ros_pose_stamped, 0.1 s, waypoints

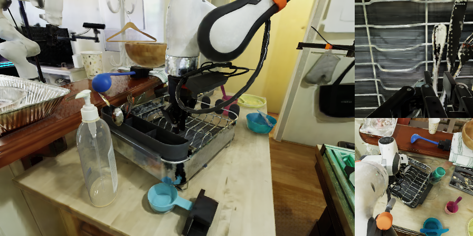R 586 156 100, -1 0 -100, 29 96 0, 20. Camera 391 614 380, 36 -82 -44, -91 -42 4
pose: {position: {x: 0.5859, y: 0.1562, z: 0.1005}, orientation: {x: -0.149, y: -0.989, z: 0.000, w: 0.003}}
gripper: {position: 0.0196}

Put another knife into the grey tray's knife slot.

pose: {position: {x: 0.5910, y: 0.1570, z: 0.0751}, orientation: {x: -0.151, y: -0.989, z: 0.003, w: 0.000}}
gripper: {position: 0.0193}
